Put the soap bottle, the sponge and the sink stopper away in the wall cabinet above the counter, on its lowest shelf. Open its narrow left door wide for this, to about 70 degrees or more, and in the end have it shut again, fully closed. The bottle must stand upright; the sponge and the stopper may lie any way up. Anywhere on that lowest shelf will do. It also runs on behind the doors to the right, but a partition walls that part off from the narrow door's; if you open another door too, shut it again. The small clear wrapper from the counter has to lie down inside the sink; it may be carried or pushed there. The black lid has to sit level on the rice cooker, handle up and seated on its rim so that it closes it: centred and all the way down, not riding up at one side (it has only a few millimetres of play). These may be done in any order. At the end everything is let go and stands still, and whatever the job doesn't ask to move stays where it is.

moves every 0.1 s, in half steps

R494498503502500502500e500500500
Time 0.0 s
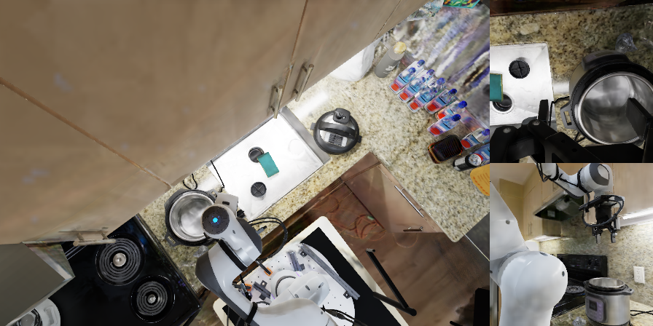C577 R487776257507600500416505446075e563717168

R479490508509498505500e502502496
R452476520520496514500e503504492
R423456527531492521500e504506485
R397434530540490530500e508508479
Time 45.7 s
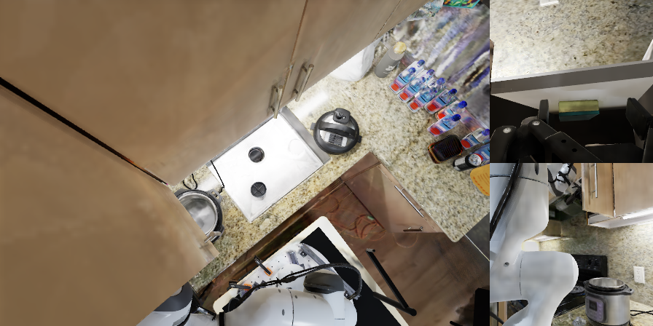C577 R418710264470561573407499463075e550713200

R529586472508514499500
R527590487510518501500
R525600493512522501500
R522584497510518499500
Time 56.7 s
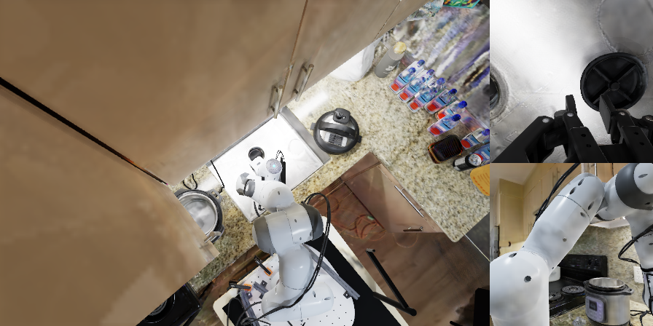C577 R520903316488599501494500400026e534744254

R506510495500492500500e502506504
R504504500
R504500502
R504500502
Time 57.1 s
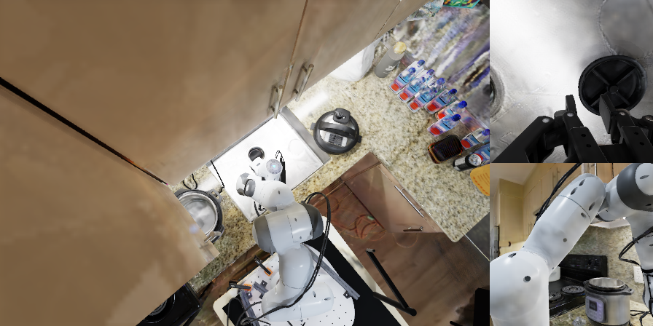C577 R520904316488599500497500400026e534744255

R504500502
R504500502
R504500500
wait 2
R502510498
R500520498
R498534498
R496540500
R494542505
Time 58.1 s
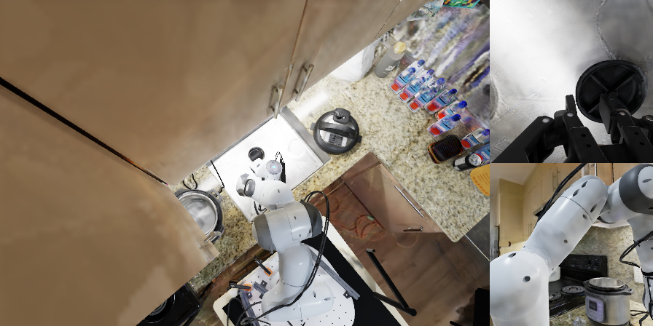C577 R520908314488599499497499400026e534746256

R495538507
R495530509
R495524509
R495520509
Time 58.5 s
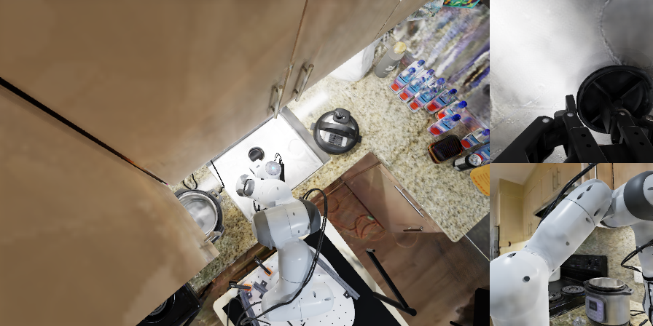C577 R520912314488599499497498400026e534750259

R495520507
R496522504
R496518504
R496512504
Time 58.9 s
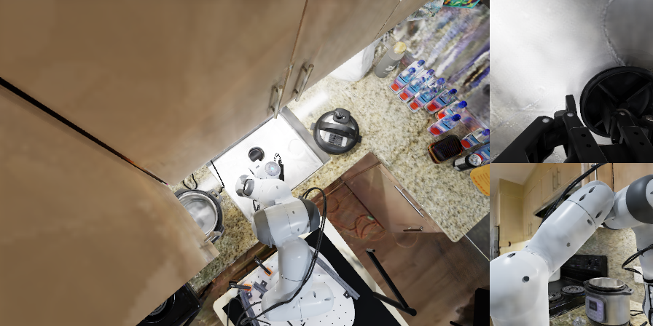C577 R519914314488599499497499400026e534752260

R496508504
R497504506
R497504506
R497504506
R499504506
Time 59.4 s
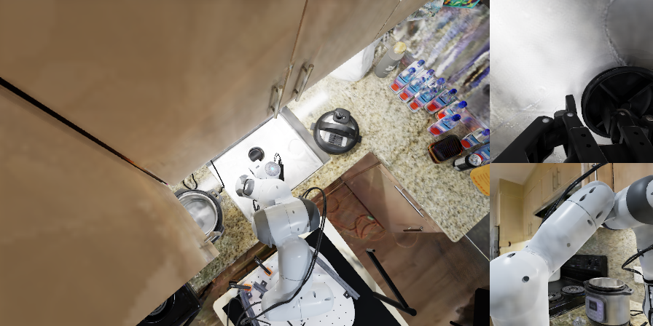C577 R519914315488599499497499400026e534752260

R498504504
R498504502
R498504502
R500504502
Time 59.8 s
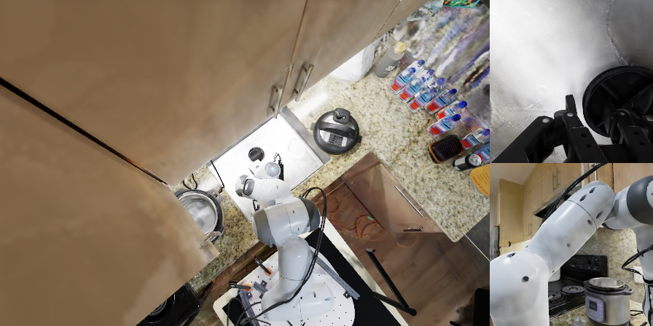C577 R519914315488599500496500400026e534752260

R500504500
R500504500
R500504500
R500504500
R500504500
R500504500
R500504500500500500474
R500504500500500500474
R500502502502500500477
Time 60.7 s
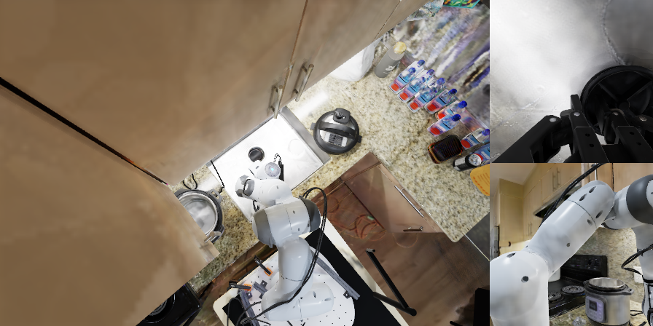C577 R519914314488599500496499400015e534752260

R501504506502500500485
R500506504502500500486
R500506504502498500487
R500506504502498498487
R500506504
R500506504
R500506504
R500506504
R502458502
R502408502
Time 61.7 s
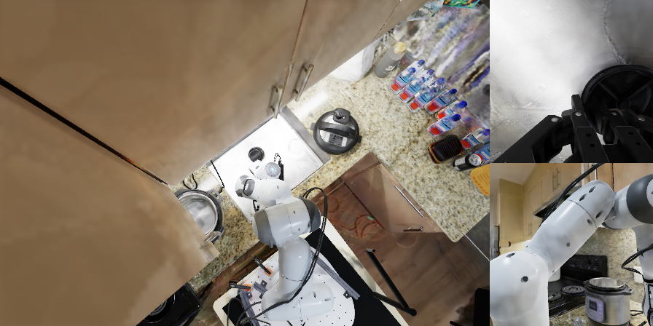C577 R519914314487599500496500400013e535752260

R505362493501504494490
R510328479499508490491
R510356463495508491492
R509350441493510489492
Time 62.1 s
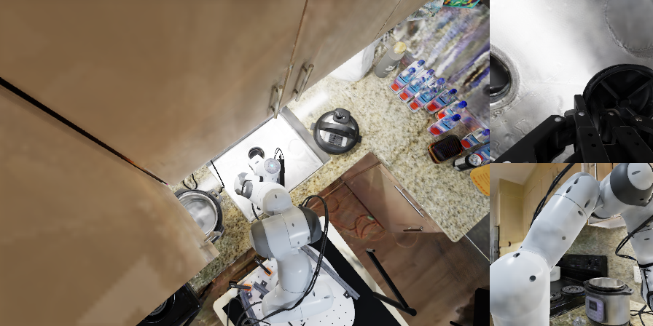C577 R518896318489599504494504400008e532739249

R513348424490514487492
R516340410490518485492
R513372420491514489492
R508366413493516491492
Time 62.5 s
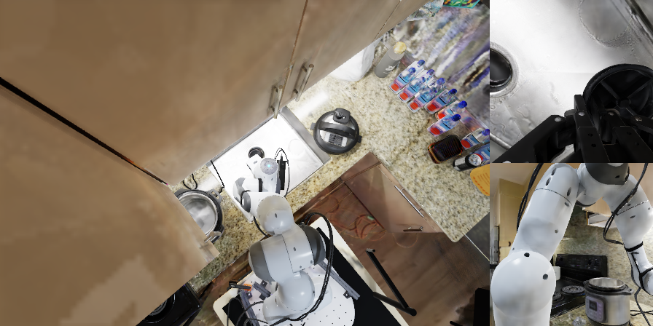C577 R518878313495600503489503401008e532727235

R509364402493518493492
R508352392493520493492
R507382407493516495492
R502378399494516497492
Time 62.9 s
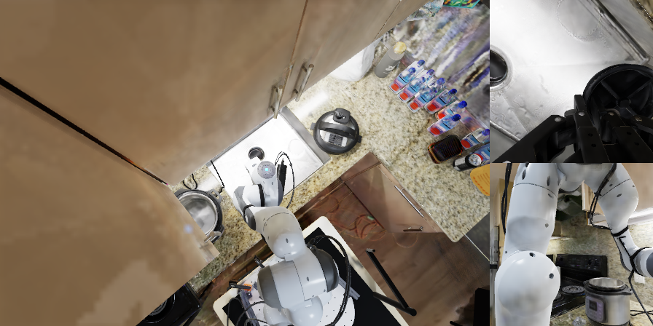C577 R517861306497600503482502402008e538718218

R502376391494518497492
R498366381494520497492
R501394401496516498492
R498390396498516498492
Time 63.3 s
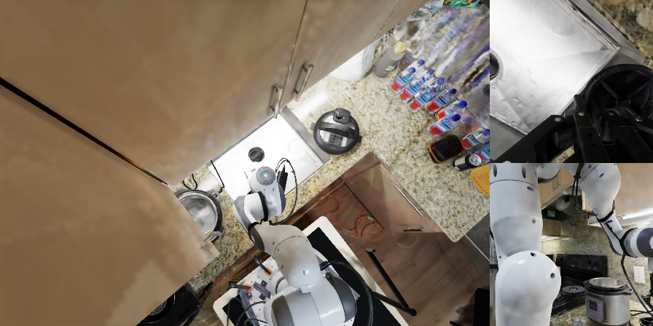C577 R515844296496600502475501403008e546713201

R497390386498518498492
R491382372498520498492
R488374364500522500492
R502408391502518500492
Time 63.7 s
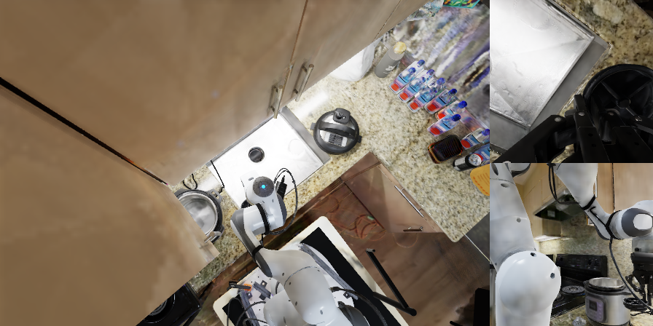C577 R510828283495600502468500405008e554713183

R503410389502518500492
R501412383500520502492
R491402372500522502492
R482392363501522506492
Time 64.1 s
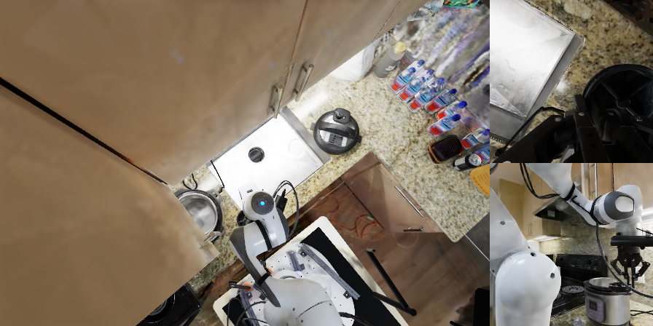C577 R506813271493600504461501408008e562719165

R478390358503524508492
R479392355503524510492
R480396357503524510492
R482398359503524508492
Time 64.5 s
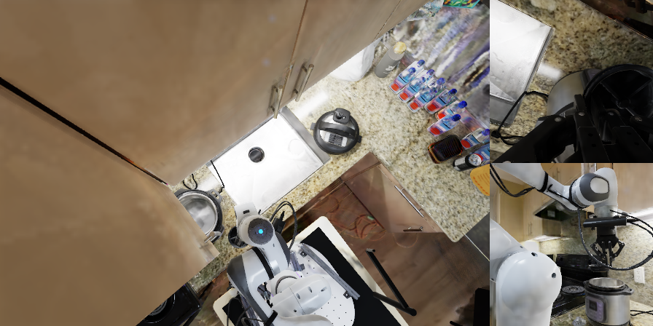C577 R500796254488599507454501411008e570729147

R480398363503524508492
R478396366503524508492
R479394370501524508492
R481394371501524508492
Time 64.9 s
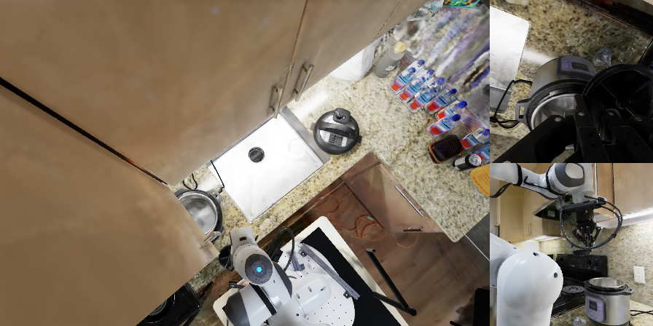C577 R493780236483598512446501416008e576741136

R481396373501526506492
R482396375501526506492
R482396375501526506492
R482394377500526504492
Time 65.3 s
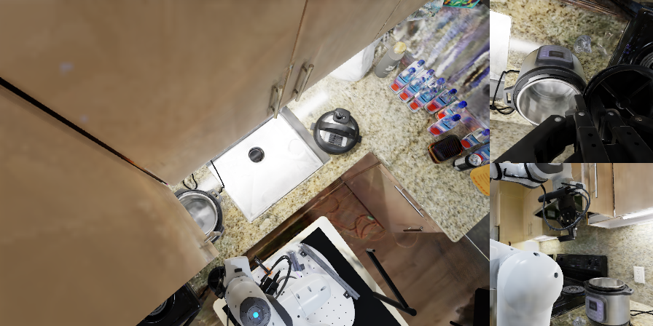C577 R486763219479596518439501421008e577748131

R482394379500526504492
R496426414498520502492
R510458448496516498492
R522488479494514497492
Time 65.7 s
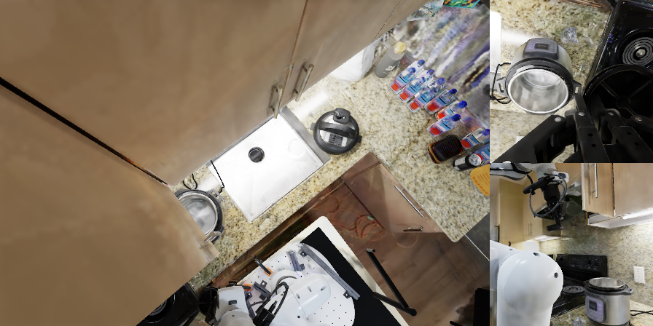C577 R482752207477595522435502424008e577750129

R525502493492512497492
R526506495492512497492
R525506493492510497492
R521502494494508497492
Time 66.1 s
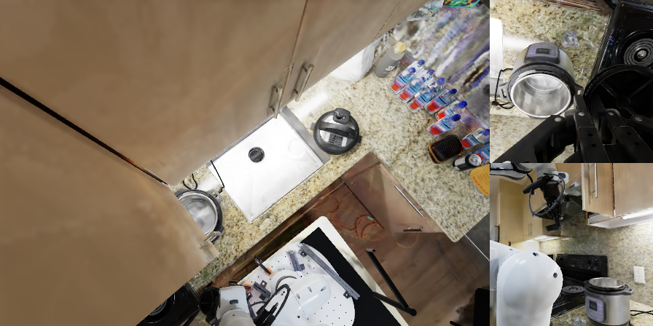C577 R483752207479596521433501426008e576750129

R516500496496506498492
R510496497
R506496499
R504498500
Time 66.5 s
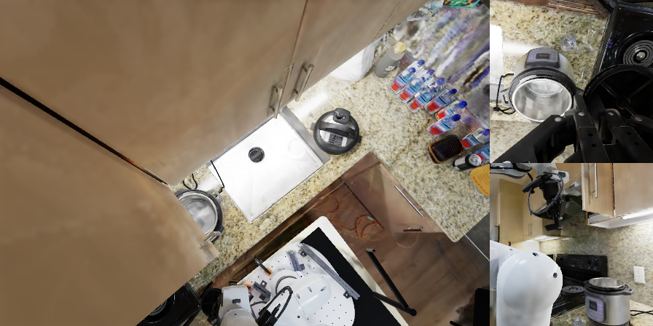C577 R485752206480596519431499428008e576750129

hold
hold
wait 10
R498494504e505494507
R496476515506506499492e513478523
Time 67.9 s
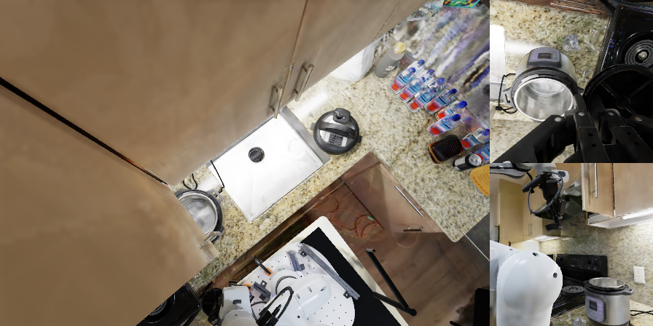C577 R486752206481596520430501429008e577749129

R487446528514512498492e524454548
R469408542520518502492e533426581
R442374553525522509492e538398616
R412350560528524515492e529378646
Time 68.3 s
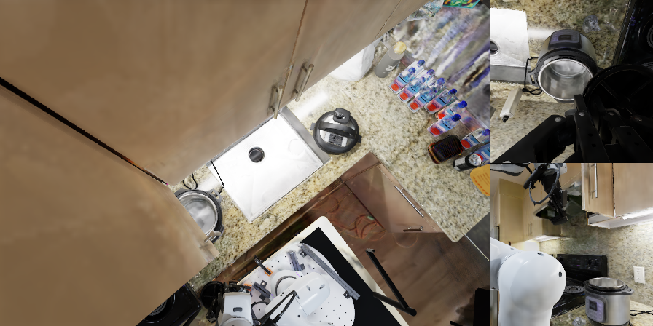C577 R486742212483593533424509436008e580746134

R385338564529524523492e511370664
R364334560528522529492e489372668
R351342549524518533492e466384661
R351358535518512534492e452402644
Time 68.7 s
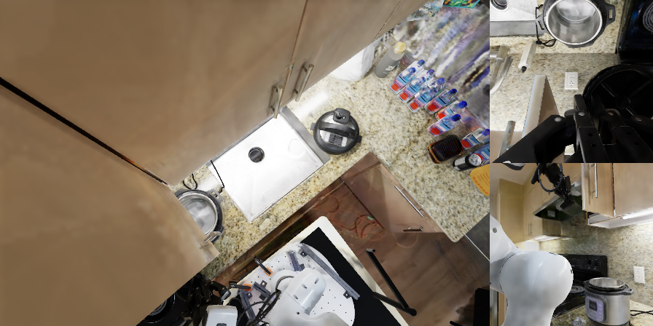C577 R471716221477580555414509450008e582730155

R366384522512508533492e447422617
R394418510507504525492e454446586
R430450504502502516492e466466554
R458472499499500510492
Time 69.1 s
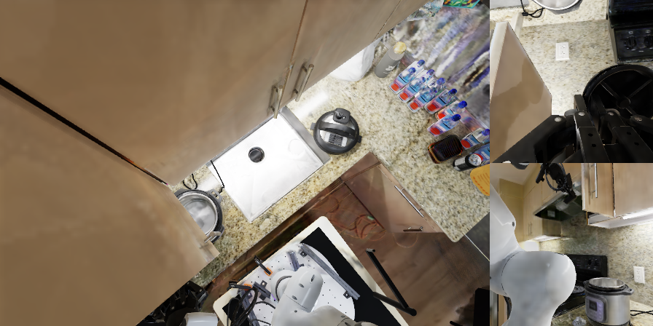C577 R458705224471575560411503454008e577722167

R473484497499498506492
R481490496
R483494496
R483496496
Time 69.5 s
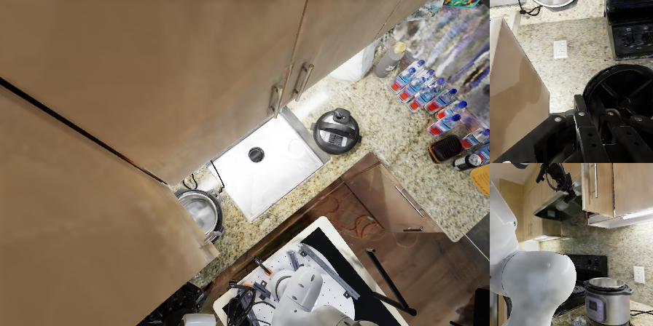C577 R457704223470574560411501454008e576721168

R484496498
R486498502
R490498503
R496500502
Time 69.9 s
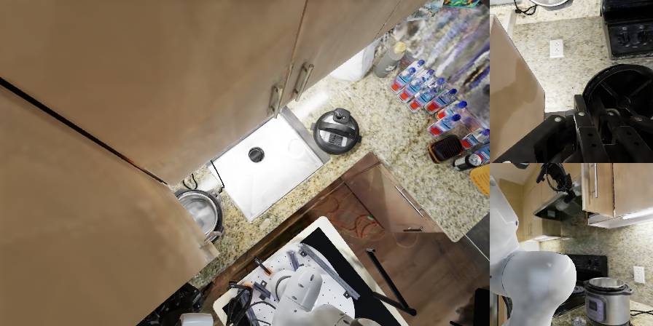C577 R455704223469574559412500453008e576721169

hold
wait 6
R484500522
R463500545
R445502567
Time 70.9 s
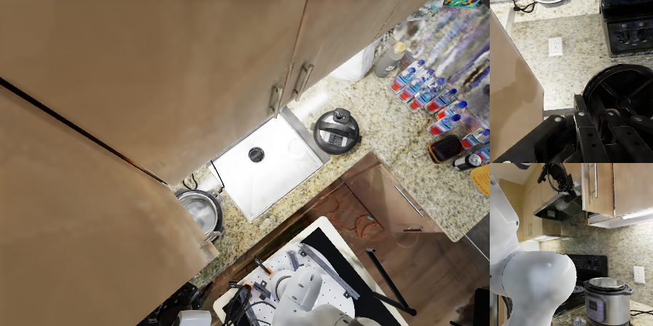C577 R453703226468574560412500453008e574720170

R433504580
R427502585
R427498585
R427494583
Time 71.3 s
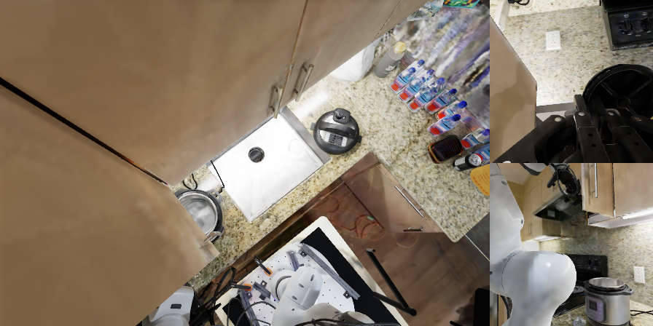C577 R443705237468574559411499454008e567716174

R429492583
R431490582
R431490582
R431490584
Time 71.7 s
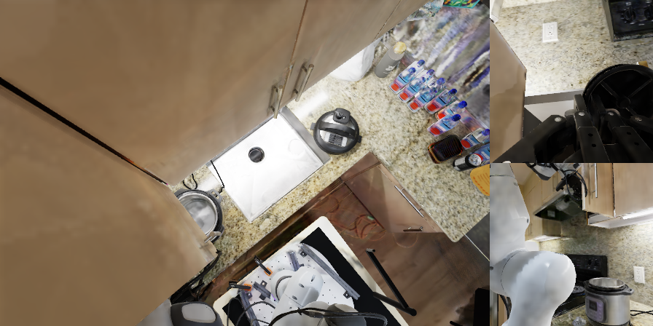C577 R434705248469574559411499454008e557714180

R431490584
R429490585
R429490587
R429490587
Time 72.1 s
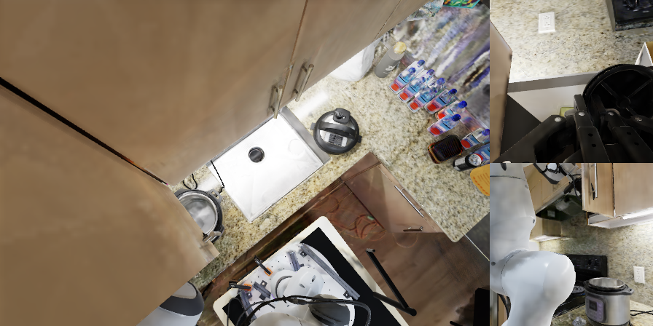C577 R424705259469574559411499454008e547713186

R429492587
R429494587
R435494580
R444502571
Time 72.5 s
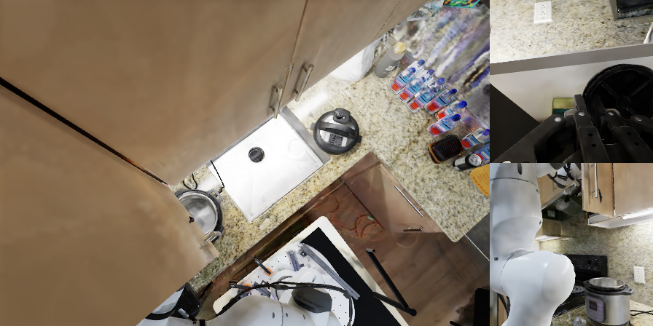C577 R415706270469574559411500454008e537713193

R451510564
R469510546
R483506530
R496498519502496498514
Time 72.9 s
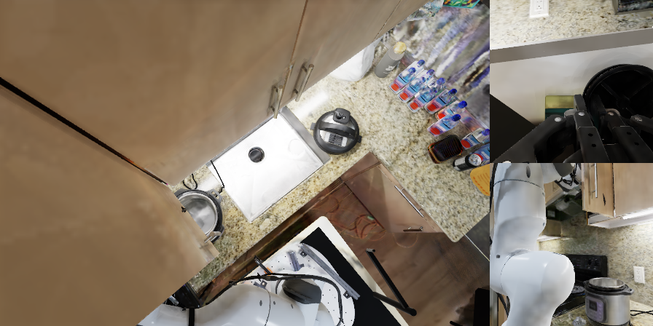C577 R410708275469574559411499454008e531714197

R501496512502496498514
R501496510500498498514
R501496510500498498507
R501496510
